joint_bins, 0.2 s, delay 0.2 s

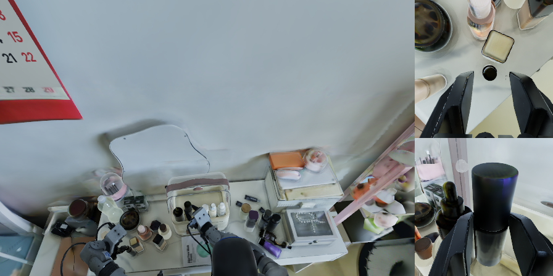R joints -51 3 41 -18 38 45 -39, 305 138 221, 78 61 -14, 62 -79 1, 30. L joints -19 94 -2 53 -25 0 -89, 205 413 156, 33 -31 -89, -69 -72 -1, 33. Camera -64 76 1107, 65 -4 -76, -7 -100 -1

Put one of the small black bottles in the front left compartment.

134 124 133 131 124 119 133 0 137 121 128 123 127 126 139 99
